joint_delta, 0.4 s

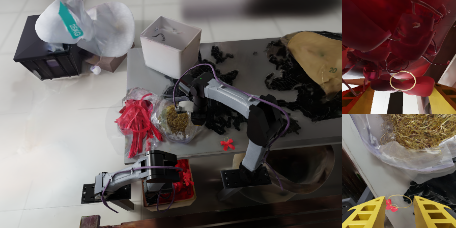R joints 37 101 85 -77 0 -37, 249 -123 134, -4 -3 -100, 96 -28 -3, 30. L joints -89 144 31 18 -3 -11, 13 137 -208, 5 9 -99, -98 -20 -7, 62. Camera -186 32 915, 52 -4 -85, -9 -100 -1

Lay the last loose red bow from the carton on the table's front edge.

R508358361530504583495 L499419479440500499495
